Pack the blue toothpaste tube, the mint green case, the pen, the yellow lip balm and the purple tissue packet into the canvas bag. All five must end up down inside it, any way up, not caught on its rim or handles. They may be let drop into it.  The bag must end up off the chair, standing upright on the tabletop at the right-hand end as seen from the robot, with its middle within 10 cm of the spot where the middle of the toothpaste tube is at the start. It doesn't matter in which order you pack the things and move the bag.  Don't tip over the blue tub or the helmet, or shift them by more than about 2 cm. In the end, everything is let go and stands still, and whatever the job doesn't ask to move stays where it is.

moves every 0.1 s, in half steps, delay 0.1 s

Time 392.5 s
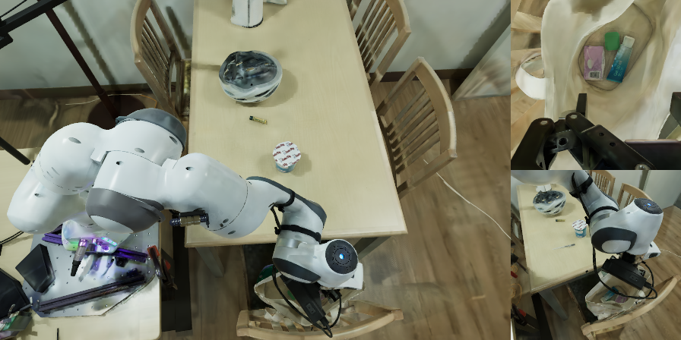C563 R544760287499600500441500581079e452625313

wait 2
R488498529500498500509
R480496558502496499509
R474492581501496497507
R474488592500494496500
R473488595500494494500
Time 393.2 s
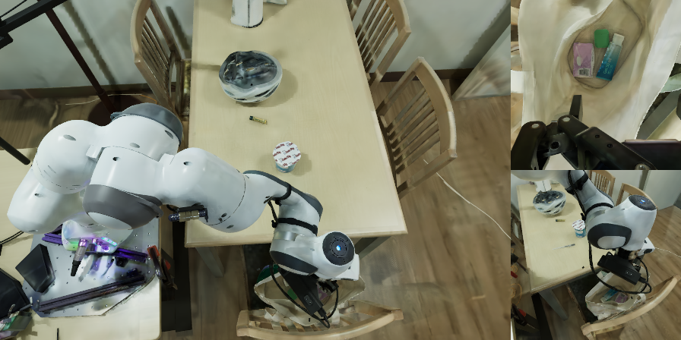C563 R541760292498600502440497580088e451623314

R473488593500494494500
R472488591500496494500
R472488591500496494500
R473488588500496494500
R473488588500496494500
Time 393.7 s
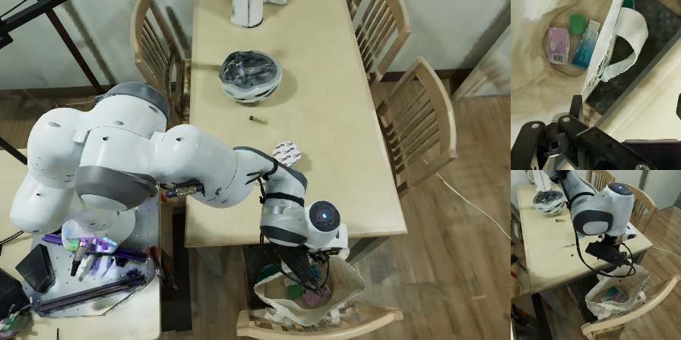C563 R536758312499600504434497575088e447617320

R476488590501494493500
R475488588501494493500
R477488589501496493500
R476488590501496493500
R477488589501496493500
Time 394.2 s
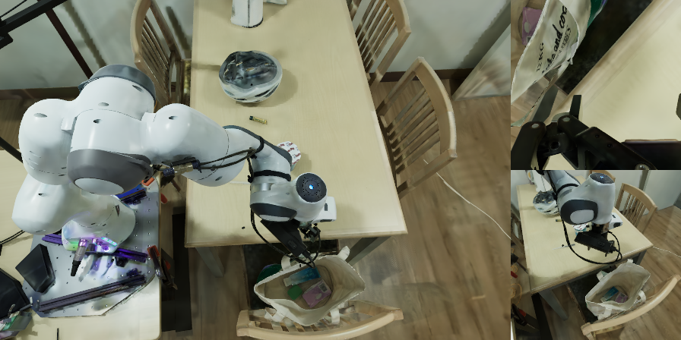C563 R530756330500600505429496570088e443613326

R478488591501496493500
R478488591501496493500
R480490590501496493500
R481490592503496492500
R481488592503496492500
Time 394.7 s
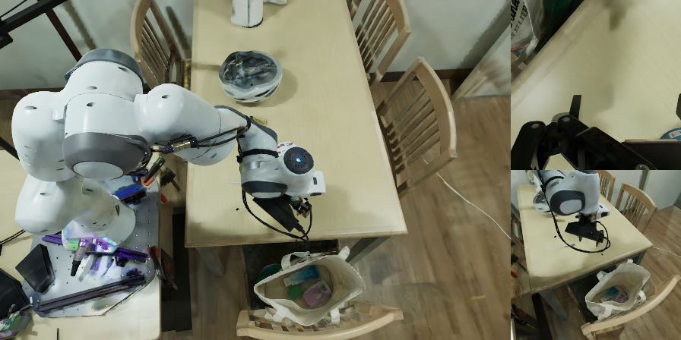C563 R525754347501600507424496565088e440610331

R480488590503498492500
R481488592503498492500
R482488594503498492500
R483488591503498492500
R483488593503496492500
